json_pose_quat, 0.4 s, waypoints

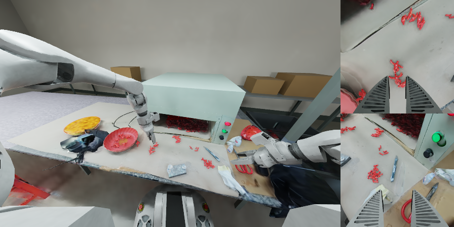R 225 -359 98, 46 33 -82, 58 -82 0, 72. L 381 153 85, 10 -11 -99, -74 -67 0, 41. Base. Camera -119 25 594, 87 0 -50, 0 -100 0
{"right": {"position": [0.225, -0.359, 0.098], "rotation": [0.091, -0.910, -0.290, -0.282], "gripper": 0.072}, "left": {"position": [0.381, 0.153, 0.085], "rotation": [0.029, 0.912, -0.402, 0.070], "gripper": 0.041}, "base": [0.000, 0.000, 0.000]}

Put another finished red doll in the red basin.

{"left": {"position": [0.379, 0.155, 0.082], "rotation": [0.028, 0.913, -0.402, 0.067], "gripper": 0.040}}
